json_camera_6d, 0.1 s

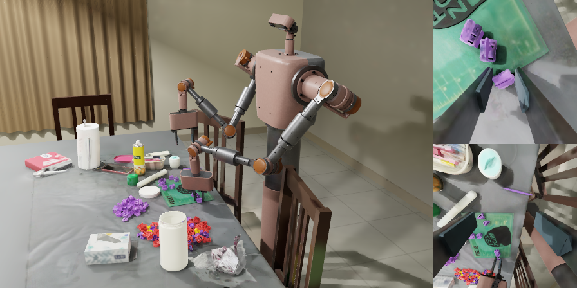R -166 -16 2288, 2 94 34, 93 -14 33, 78. L -79 252 2016, 6 77 64, 98 7 -18, 28. Camera 950, 0 -94 -34
{"right": {"position": [-0.166, -0.016, 2.288], "rotation": [-0.356, -0.315, 0.880, 0.934, -0.138, 0.329], "gripper": 0.078}, "left": {"position": [-0.079, 0.252, 2.016], "rotation": [0.187, -0.640, 0.745, 0.980, 0.072, -0.185], "gripper": 0.028}}

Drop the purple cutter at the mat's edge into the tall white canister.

{"right": {"position": [-0.166, -0.016, 2.290], "rotation": [-0.356, -0.316, 0.879, 0.934, -0.138, 0.329], "gripper": 0.078}, "left": {"position": [-0.082, 0.225, 1.992], "rotation": [0.173, -0.642, 0.747, 0.983, 0.067, -0.170], "gripper": 0.000}}
